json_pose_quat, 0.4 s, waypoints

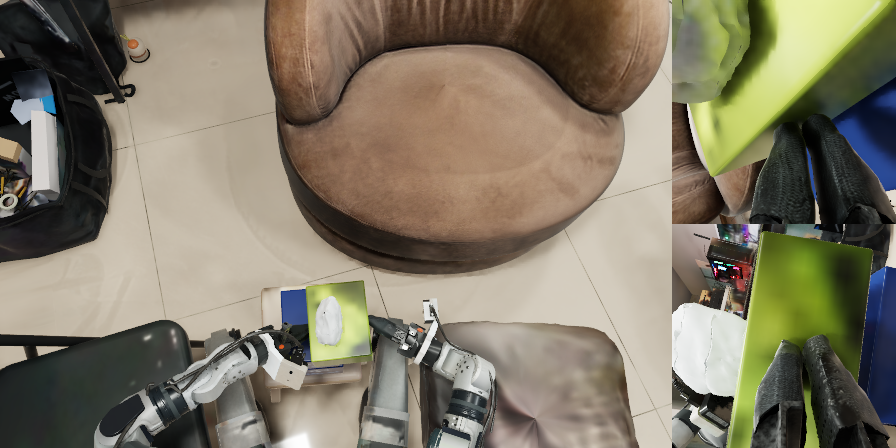R 310 -97 513, 45 89 1, 18 -9 -98, 0. L 290 29 514, 45 -68 -57, -56 28 -78, 0. Camera 64 -18 1524, 40 0 -92, 2 -100 1
{"right": {"position": [0.310, -0.097, 0.513], "rotation": [0.669, -0.698, 0.094, -0.236], "gripper": 0.000}, "left": {"position": [0.290, 0.029, 0.514], "rotation": [0.062, -0.387, 0.799, -0.457], "gripper": 0.000}}

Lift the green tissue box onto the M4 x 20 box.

{"right": {"position": [0.327, -0.023, 0.499], "rotation": [0.685, -0.695, 0.067, -0.205]}, "left": {"position": [0.308, 0.080, 0.504], "rotation": [0.098, -0.436, 0.782, -0.435]}}
